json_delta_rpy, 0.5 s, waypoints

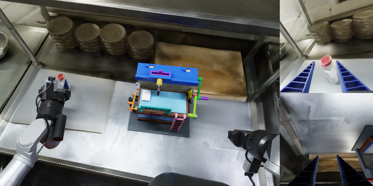R 406 -263 134, 44 3 -90, -7 100 -1, 46. L 521 512 120, 95 27 -15, 22 -94 -26, 53. Camera 95 54 851, 50 10 -86, 19 -98 0

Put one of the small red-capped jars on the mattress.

{"right": {"position": {"x": 0.0, "y": -0.1, "z": 0.0}}, "left": {"position": {"x": 12.1, "y": 3.7, "z": -50.5}, "rotation": {"roll": -16.0, "pitch": -0.1, "yaw": 14.6}}}
